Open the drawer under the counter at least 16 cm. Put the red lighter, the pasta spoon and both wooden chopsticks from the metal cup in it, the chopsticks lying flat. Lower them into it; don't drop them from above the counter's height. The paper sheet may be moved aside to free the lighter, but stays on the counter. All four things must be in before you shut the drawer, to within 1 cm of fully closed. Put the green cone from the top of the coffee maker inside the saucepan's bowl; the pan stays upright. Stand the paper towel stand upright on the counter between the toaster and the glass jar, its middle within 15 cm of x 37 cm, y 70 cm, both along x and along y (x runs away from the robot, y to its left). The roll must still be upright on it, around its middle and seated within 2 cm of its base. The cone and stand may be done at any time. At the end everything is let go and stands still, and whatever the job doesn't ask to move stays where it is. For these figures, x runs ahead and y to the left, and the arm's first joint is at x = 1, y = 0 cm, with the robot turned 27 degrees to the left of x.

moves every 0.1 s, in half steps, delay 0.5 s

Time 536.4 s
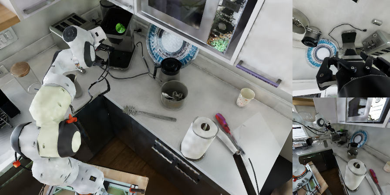C556 R444707475524578558407502535087e418662319

R519472537508502497500
R513480523
R510484514
R510486512
R508488511
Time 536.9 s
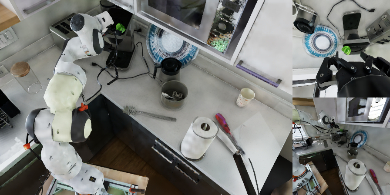C556 R455692495528567569407501537087e424664333

R507492508
R505496507
R504498505
hold
hold
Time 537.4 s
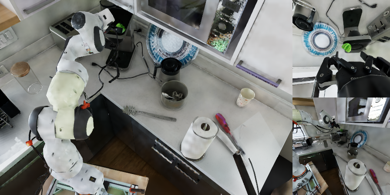C556 R456690497528565570407501537087e425665336

hold
hold
hold
R505514516
R513530536
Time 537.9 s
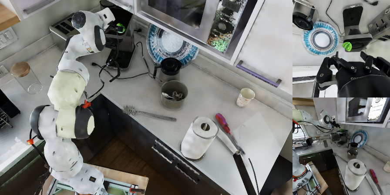C556 R457689499529564571407500537087e426666337

R523552568
R531570593
R532570598
R529564596
R521544576
R512526556
R502508535502500501460
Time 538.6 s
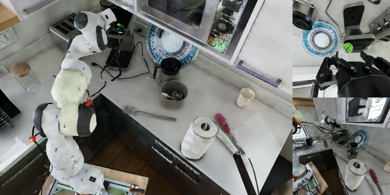C556 R458692502529564571407501538087e427667340

R496498521502500501460
R494492512500500500460
R492494507500500500460
R494498503500500500460
R495500502498500499460
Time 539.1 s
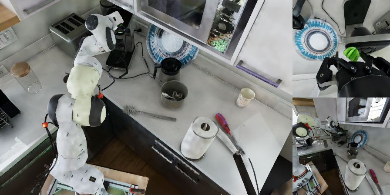C556 R465705516529565571407500537086e433674354

R495500502498500499460
R496502500498500499460
R494478486497500501460
R490454472
R478446439
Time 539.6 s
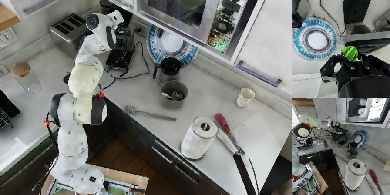C556 R465704518529564571407500537054e434675356

R463446406
R459464397
R460484396495498502490
R471504417493498501490
R482516439493498501490
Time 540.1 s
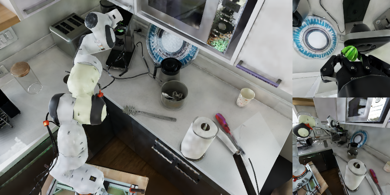C556 R464701518529563572407500537054e433675355

R490520454
R495520466
R497516471
R497512471
R497508476
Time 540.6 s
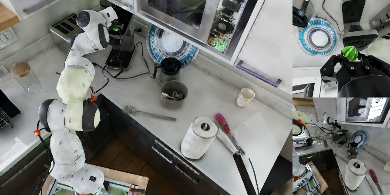C556 R459692508529563572407500538054e429669346

R494506481
R494506490
R496504498
R498502504
R501500507
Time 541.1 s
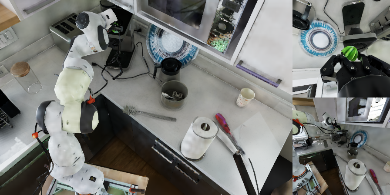C556 R459694505529564571408500538054e428668343

R501498507
R501498507
R501498507
R501500507
R502500505
